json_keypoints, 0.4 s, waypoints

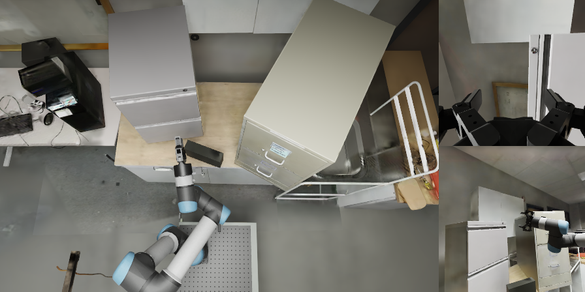R 484 27 675, 96 14 24, 24 4 -97, 85. Camera 120 -141 1720, 30 0 -95, 0 -100 0
{"arm": {"points": [368.9, 10.6, 646.1, 471.4, 25.2, 726.4, 496.7, 29.4, 624.6]}}

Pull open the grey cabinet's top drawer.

{"arm": {"points": [363.9, 12.7, 669.8, 481.0, 29.3, 726.1, 484.3, 30.2, 621.2]}}
